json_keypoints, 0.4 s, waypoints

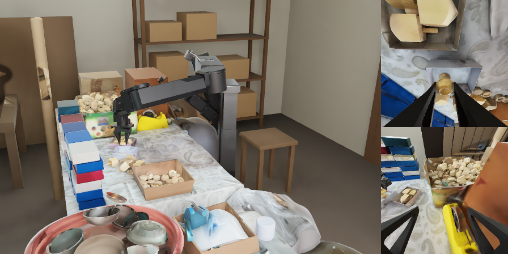R 400 -215 196, 93 0 -37, 1 -100 3, 99. L 560 122 70, 3 11 -99, -98 21 0, 33. Base. Camera 387 1969 816, -9 -94 -34, -100 9 0
{"right": {"points": [288.6, -214.5, 240.5, 399.6, -155.2, 194.4, 400.5, -274.5, 197.7]}, "left": {"points": [556.8, 109.4, 189.1, 534.2, 127.9, 69.7, 585.7, 116.7, 69.9]}, "base": [0.0, 0.0, 0.000]}

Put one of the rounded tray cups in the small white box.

{"right": {"points": [288.5, -214.6, 240.3, 399.5, -155.2, 194.4, 400.6, -274.5, 197.7]}, "left": {"points": [557.5, 108.6, 182.3, 537.9, 126.6, 63.0, 583.5, 116.7, 63.2]}}
